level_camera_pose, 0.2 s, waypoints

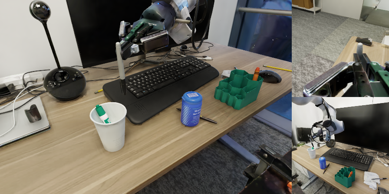R -52 116 358, -57 30 -77, -82 -11 56, 10. Camera 368, -2 54 84, 100 4 0
R487529339443530423418489556010

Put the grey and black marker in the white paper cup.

R480532339440523423421499561000
